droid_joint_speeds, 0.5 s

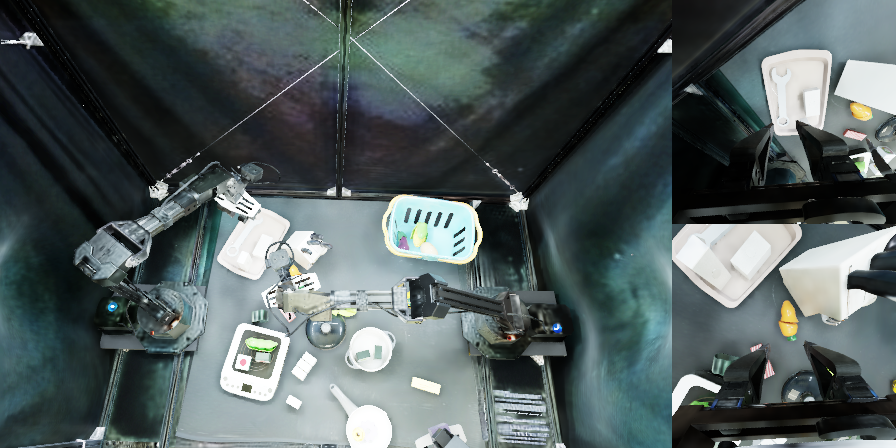R joints 0 52 -49 -26 84 72, 84 116 76, 45 6 -89, 34 -94 10, 50. L joints 54 0 21 1 68 -7, 271 282 127, 0 0 -100, -48 -88 0, 32. Camera -242 4 1248, 41 0 -91, 1 -100 1

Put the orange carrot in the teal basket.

[-0.07, 0.10, 0.07, 0.02, -0.17, 0.03, 0.18, 0.00, 0.00, 0.00, 0.00, 0.00, 0.00, 0.48]
